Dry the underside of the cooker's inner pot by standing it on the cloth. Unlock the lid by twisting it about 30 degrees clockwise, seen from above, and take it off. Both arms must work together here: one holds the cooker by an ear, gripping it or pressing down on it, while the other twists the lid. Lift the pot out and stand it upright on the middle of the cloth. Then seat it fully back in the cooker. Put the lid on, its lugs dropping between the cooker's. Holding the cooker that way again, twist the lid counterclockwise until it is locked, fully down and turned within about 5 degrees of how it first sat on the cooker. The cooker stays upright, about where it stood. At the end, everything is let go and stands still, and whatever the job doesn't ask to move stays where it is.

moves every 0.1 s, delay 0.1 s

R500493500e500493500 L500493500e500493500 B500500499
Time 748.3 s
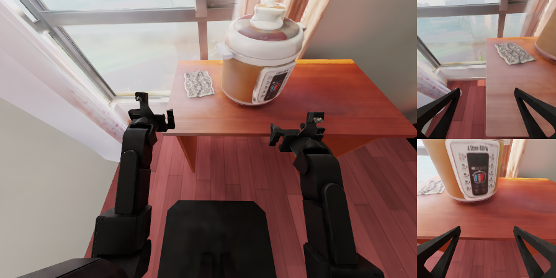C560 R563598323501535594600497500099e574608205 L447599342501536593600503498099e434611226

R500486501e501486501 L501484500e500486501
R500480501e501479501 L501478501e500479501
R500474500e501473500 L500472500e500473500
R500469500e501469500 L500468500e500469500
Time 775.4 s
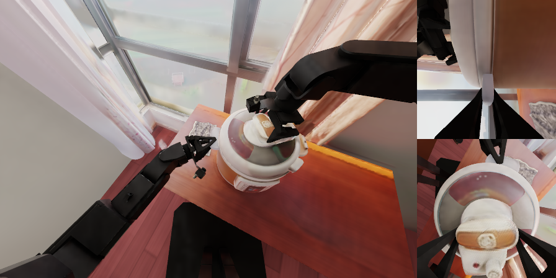C560 R542587308477597495482501598093e623521286 L505605310591500542500600500016e413598231

R498494501
R499495502
R499495502
R499495501
R499495501
R499495501
R499496501
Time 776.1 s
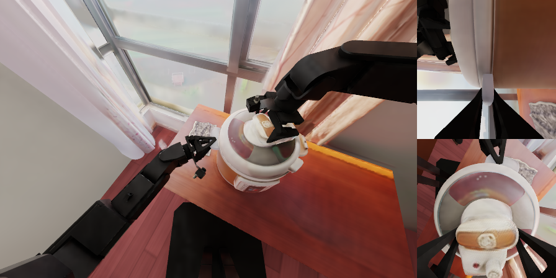C560 R542587308476597495482501598093e623521285 L505605310591500542500600500016e413598231

R499496501
R499497501
R499497501
R499497501
R499497501
R499497501
R499497501
R499497501
R499498501
R499498501
R499498501
R500498501
R500498501
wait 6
R500497500
R500495501
R499492500
R499489500
R500486500
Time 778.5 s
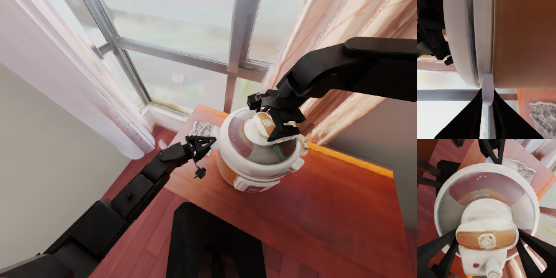C560 R542584308476597495483501599093e623520285 L505605310591500542500600500016e413598231

R500485500
R501483500
R502482499
R503476500
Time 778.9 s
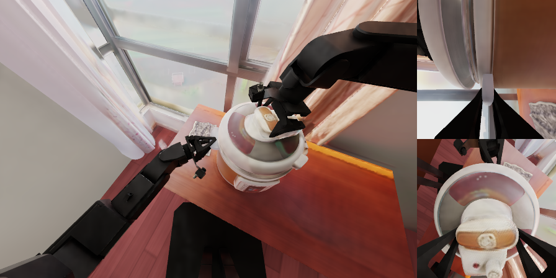C560 R541577308475597495482501598093e624516284 L505605310591500542500600500016e413598231

R505472502
R517474498501504499490e512475484
R529477492500507498490e520475473
R551490480499510497490 L499500500499500501528
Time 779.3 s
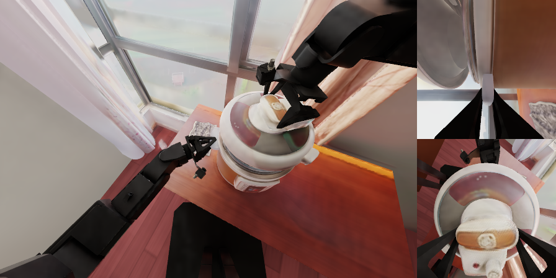C560 R544565307473596496486500599093e628510277 L505605310591500542500600500016e413598231

R563502473499513497490 L498499500500500501528
R571508469498515497490 L487497495501500500521
R569506468498515497490 L478492489
R567504470498515498490 L474492491495496502500
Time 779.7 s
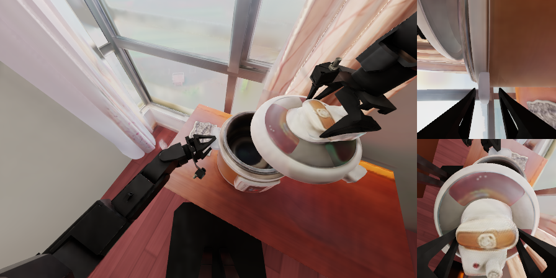C560 R570564295475597502506500600093e640508248 L500608308591504542498600497042e408597229

R568504470498515498490 L477486498489491502500
R568505471498516498490 L486476506487488502500
R569505472498517498490 L493473508485486503500
R570507473498518498490 L499466510486486502500
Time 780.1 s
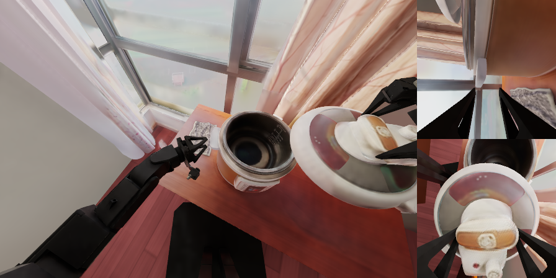C560 R593564284477597505520500598093e647508222 L496608310581522555493596472042e408596227

R572509474498519498490 L502462512487486501500
R563528477497517499490 L505459516488486500500
R554546480497515500490e494493474 L506458517488486500500
R534563484495509500490e499493499 L505462517487485501500
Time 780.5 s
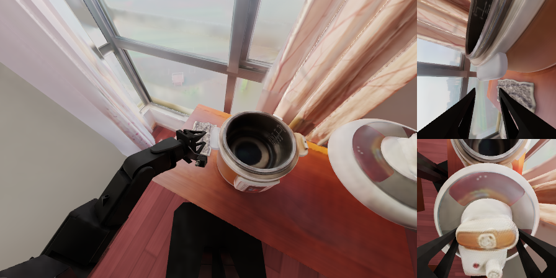C560 R617575275479597513540496592093e646509204 L496603314563548561495581442042e423602232

R518572486493505499490 L507464518488484500500
R506575489494502500490 L509467518487484499500
R500575491494500501490 L510471516486483499500
R501575490494500500490 L516472521486482499500e590498533
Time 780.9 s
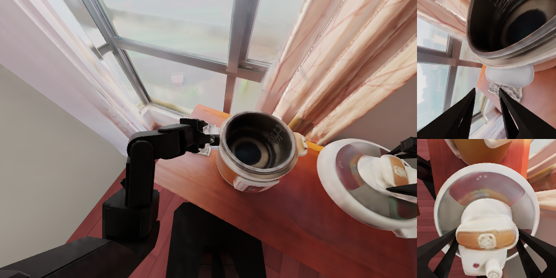C560 R619598276479597514542496591093e646509211 L499595318548563561503568427042e444607242

R504577486493500499490 L519481522483483500500e523489543
R506569482492500498490 L522497522479483505500
R507560480492500498490 L533500514480489507500
R508547482494500498490 L529504513481487513500e395382639
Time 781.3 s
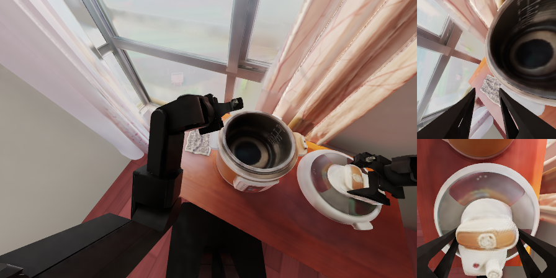C560 R618622276477596513543499590093e647512230 L509588326537575554525548416042e450597264

R508539484495500497490 L537506512477485512500e449361638
R508530484495500497490e498517513 L534511513476482513500e491367617
R508525482494500497490e499516505 L526514518477480515500e518382590
R507522485495500498490 L512511521484483515500e526416556
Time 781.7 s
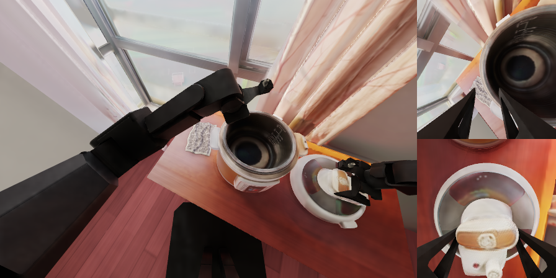C560 R617632276477597511542499591093e647517239 L525589327525592532537521410042e437569297

R509519487496500498490 L510501519495492510500
R510512491498500497490 L513502498495498500500
R510509489497500497490 L508500495e506494503
R507507485496500498490 L502499497e500494502
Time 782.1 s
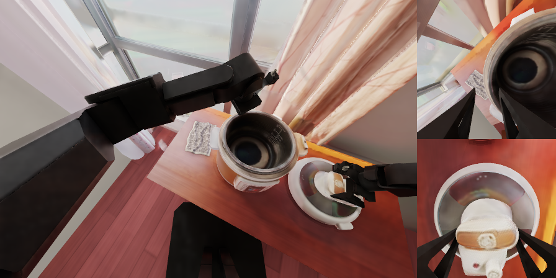C560 R618636276478597512542499591093e646520241 L528589332515594529543520412042e443552308

R507507485496500498490 L500498497
R507507486497500498490 L501495499
R507507485497500498490 L501495499
R505505488497500498514 L501495499
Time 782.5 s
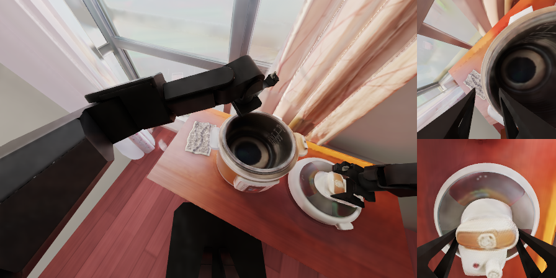C560 R619636275478597511542500591093e646520241 L528590332514595529542520412042e443552308

R504503491497500499508 L501496499
R503501495499500499507 L500498499
R502501497 L500498499
R501501496
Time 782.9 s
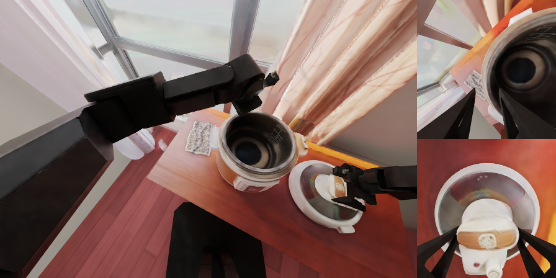C560 R619637274478597509542501591098e646520241 L528589332515595529542520412042e443551308

R502500497
R501499498
hold
hold
hold
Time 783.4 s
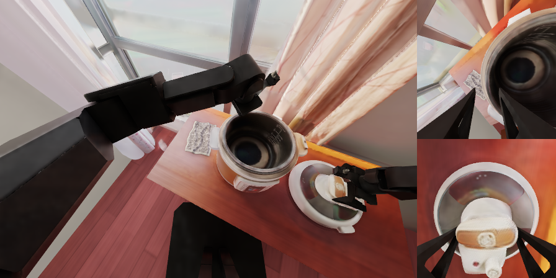C560 R619637273479597509542501591098e646520241 L528589332515595529542520412042e443551308

hold
R501498502
R503496503
R503493503
R504490503
R504486503
R503484504
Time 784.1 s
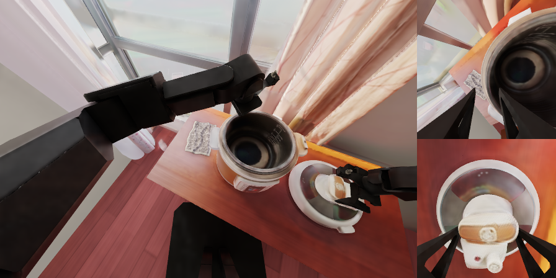C560 R622635272479598507542502591098e647518239 L528589332515595529542520412042e443551308

R501480505
R500478503
R499469501
R498462499
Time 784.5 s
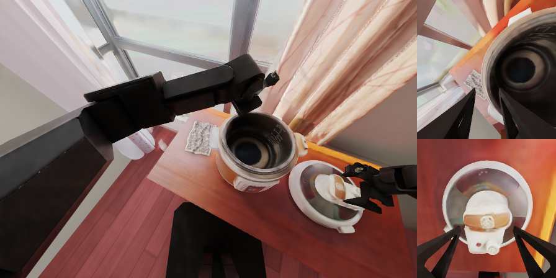C560 R624626270480598507542502591098e647513231 L528589332515595529542520412042e443551308

R478457499500491502500
R460456499498482503500
R443454502498476504460
R438452503497475504460
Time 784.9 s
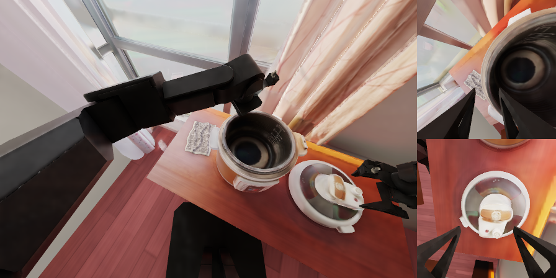C560 R614612267480598497525508597086e648510225 L528589332515595529542520412042e443551308

R436453501497474504460
R436455503498472504476
R435461507497472504493
R435467513497473503500
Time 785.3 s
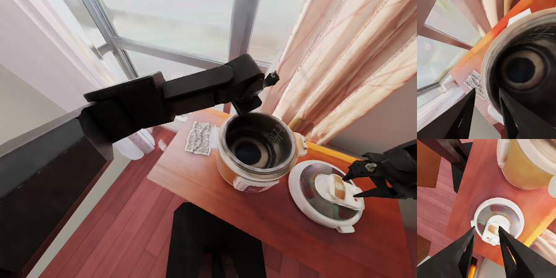C560 R592595267480596482492517598042e646512234 L528589332515595529542520412042e443551308

R433479523498477502500e484526572
R434487528499482502500e476528577
R439498527497486503500
R449500529498487501500
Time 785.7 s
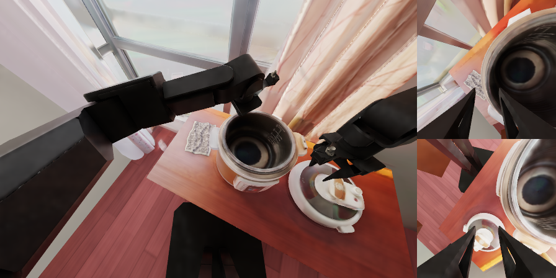C560 R566589276484595474465520592042e640520259 L528589332515595529542520412042e443551308

R464501528499492500500
R473501521499495500500
R488500511
R496499506e494494508
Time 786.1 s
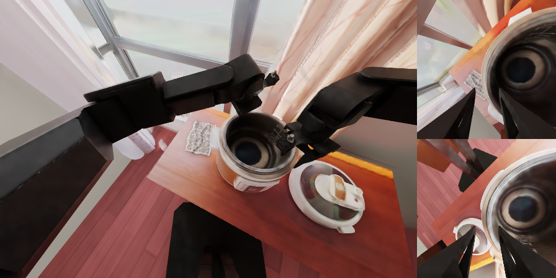C560 R555590284486595471457520588042e631523276 L528589332515595529542520412042e443551308

R499498502e498493503
R499498503
R499499502
R498499502
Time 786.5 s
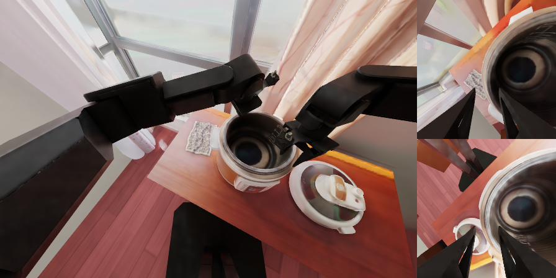C560 R556590284486595471458521588042e630522277 L528589332515595529542520412042e443551308

R499499501
hold
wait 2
R499507496 L502507500
R498514492 L504515501
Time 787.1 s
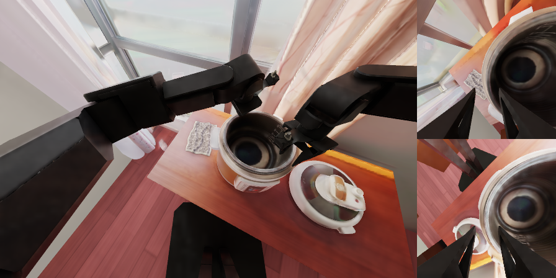C560 R556590285486595472458520588042e630523277 L528589332516594529542520412042e443551308

R497518488 L504521502e506492504
R496519486 L503526502e507489505
R495516490 L500521505501501504500
R495514492 L501514510
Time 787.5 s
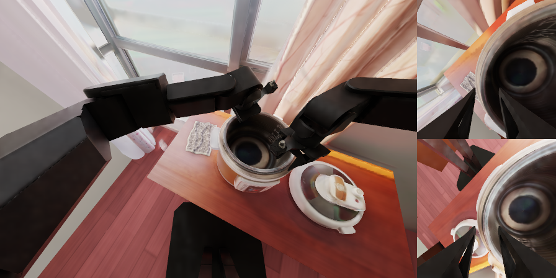C560 R555598282487595472458520589042e629527277 L530597332516595528542519411042e444549309

R497508495 L502509506e506492503
R498503496 L502505502e506492503
L502500500
L503500500
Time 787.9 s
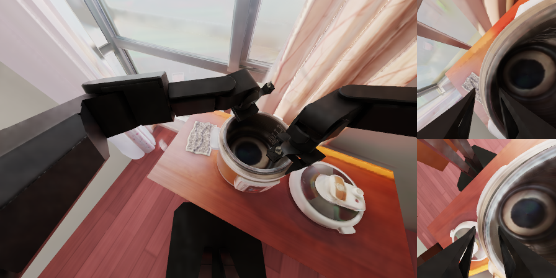C560 R555600281487595471457521588042e629529277 L529599334515594529542521412042e445548310

L503501499
L503501499
R500499500500500501464 L503501499499500500464
R500499500500500501464 L502501499499500500464
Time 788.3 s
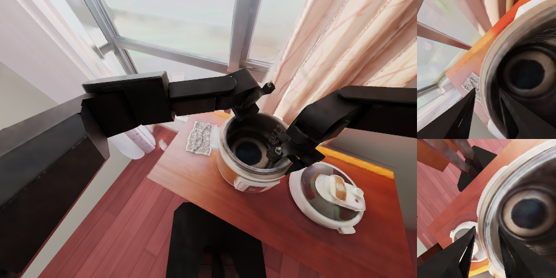C560 R554600281486595471457521588029e629529277 L530599334515594529542521411029e445548310

R501499500500501500477 L501500500500500500477
R501500498499500500492 L499500501500499500493
R501500498499500500492 L499500501500499500493
R501500499500500500492 L499500501500499500493
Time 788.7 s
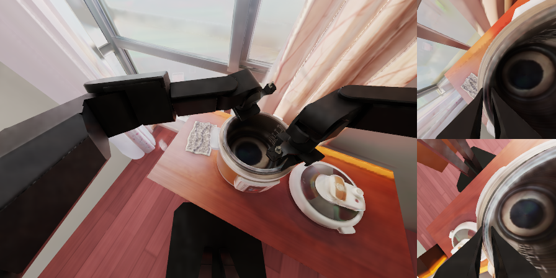C560 R554600282486595472458520588015e629529277 L530599334515595528541520411014e446548310

hold
hold
L499499501
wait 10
R499489501 L500489502
R499480503 L500480503
R500465503 L501465502e500467509
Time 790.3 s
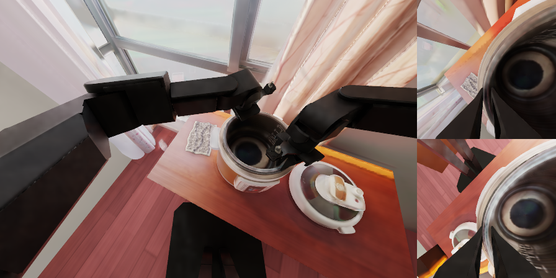C560 R554597281485594469459522588015e629526277 L530597334514595527542519411014e446543311

R501453504 L502451503e500455511
R500446503503499500490 L502440504503502500490
R501444500 L502440500502502499490
R501444499502498499490e500449495 L503440499
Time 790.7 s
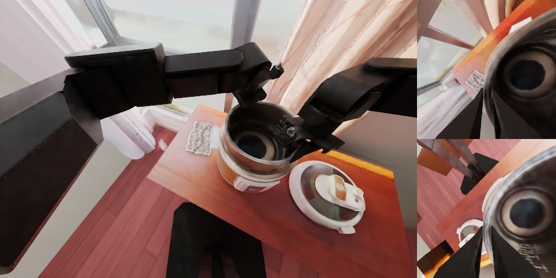C560 R553580282485594469459523588015e630516276 L530581334513595527542519412014e446531313

R501444500503498499490e499446493 L503438499502502498490e499448504
R503454501503498499490 L503448499502502498490e500448502
R501466500503499500490 L501458501503502500490
R501481498e498478495 L501480497
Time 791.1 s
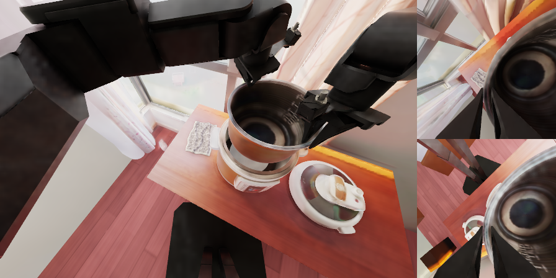C560 R554562283485594471459521589015e630502274 L530562335514595529543521412014e446518315

R501492497e498484497 L501490497e499489499
R502495498 L502492498e499491500
R501496498 L500492499
R501496498 L500493498
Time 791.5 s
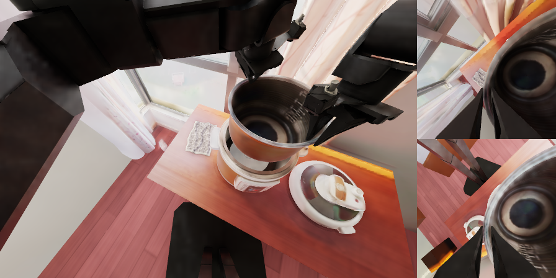C560 R554561283485594470459521589015e630499274 L530562335514595529542520412014e446515315

R501497498 L501493498
R501497498 L500494498
R500498498 L500496499
R500499498 L500496500
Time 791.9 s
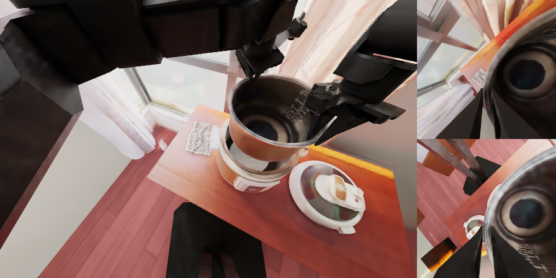C560 R554561283485595471459521589015e630498273 L530561335514595529542521412014e446515315

L500497500
L500497500
L500497501
L500497501
L500498501
L500498500
L500498500
L500498500
L500498501
L500498501
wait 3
R488499506500501500490 L492499507500502500490
R477499512500503500490 L483499514500503500490
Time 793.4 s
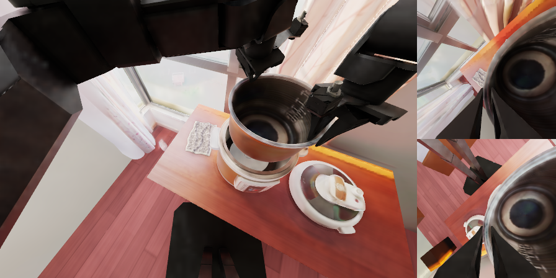C560 R553560282485595471460521589015e627497276 L530560335516595529539521410014e443513314

R459499522500505500490 L467500526500504501490e471482493
R448498529501507500490e455484542 L459500534500505501490e467477490
R439499534501507500490e446485545 L450500540501505503490
R440499536501508499490 L452503539500504501490
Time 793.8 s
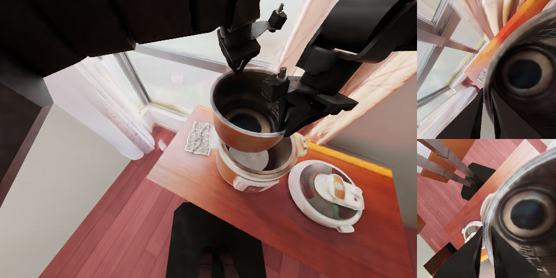C560 R534561291483595473467520592015e614495288 L517558346520594527529521407014e432509311

R438498535500508500490 L450506539499504502490
R437498536500509500490 L450506540499504502490e481489491
R435499537500509501490 L449505540499504502490e486489493
R434499537500509501490 L448505540499504503490
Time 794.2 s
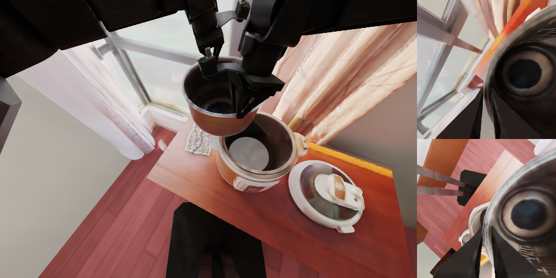C560 R511561304481595476478520595015e593492301 L500558360523594524518521404014e423506308

R434500537500510501490 L449508539499504502490
R434501538500511501490 L450508540500504502490
R441520532499513502490 L463528533499506503490
R448539526499515502490 L474547527499508503490
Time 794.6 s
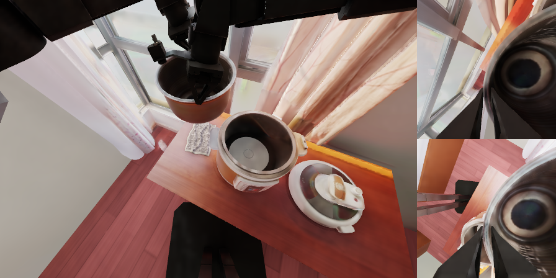C560 R487563316478595480490519598015e572496309 L483559373527593523505522403014e422507307

R467559513498515501490 L494571513497509503490
R479568503498514500490e483555510 L506582503496509503490
R487568498498513500490e490558507 L513580497497510502490e527544511
R485565498497513502490 L513577495497511503490e530541509
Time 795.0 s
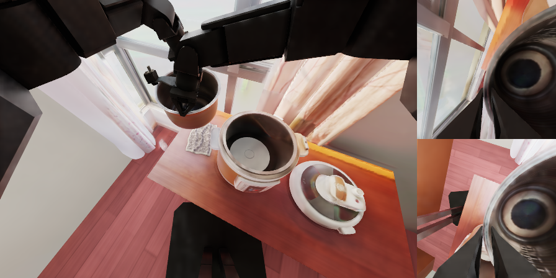C560 R476589320473595485510518598015e559512313 L481586377529594518488522403014e428517311

R488552501498509500490 L510563496497507501490
R490542502499506500490 L505553497498503502490
R493537502499504500490e492533497 L503546498
R495537500e495535496 L502546497499500503490
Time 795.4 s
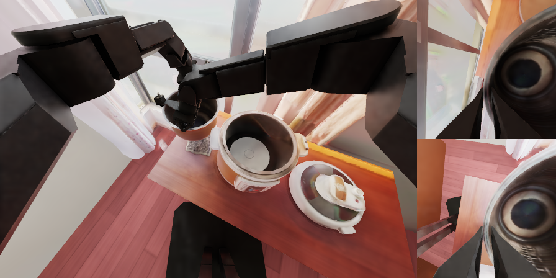C560 R476607321473595487518518597015e558526313 L486604377532594515482521404014e438527313

R496527495498508502490 L514537489498506504490
R498516493499514501490 L527524484499513503490
R502505493499515500490 L536513482500516503490
R502500491498514501490 L538510479500517503490
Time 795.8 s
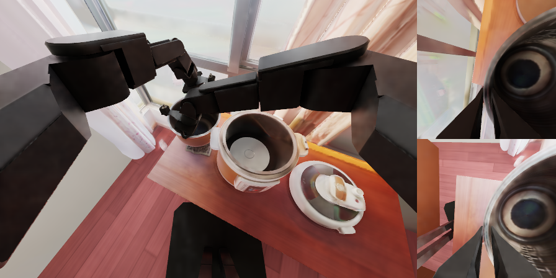C560 R474616319472595491531518593015e556535312 L491613373533594510472520406014e442531313

R500501492498510502490 L529510483500513503490
R498503495498506502490 L518511488500508503490
R497506498499503502490 L509514493500505502490
R497509498 L507517494500503502490
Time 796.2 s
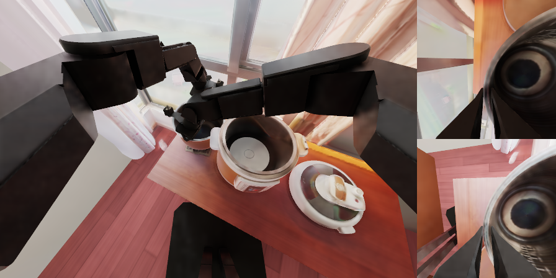C560 R476617317470595494540519590015e560537312 L499614370534594507461520410014e449531314

R498512498 L506520494500502502490
R499514500e500515496 L505522494500502503490
R498508501e500512497 L504517495500501503490
R498504500 L505512495
